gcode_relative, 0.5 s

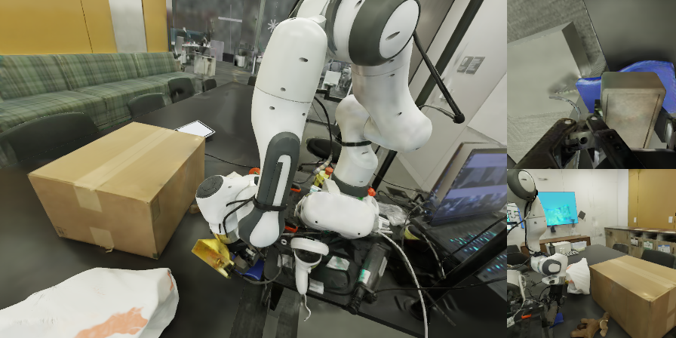R 256 239 62, -31 -20 -93, 90 -37 -22, 50. Camera 205 647 678, 16 -83 -53, -95 -28 16

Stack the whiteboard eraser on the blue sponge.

G91 G1 X-0.6 Y-0.4 Z-2.1 A0.2 B0.1 C-0.1 S10.2
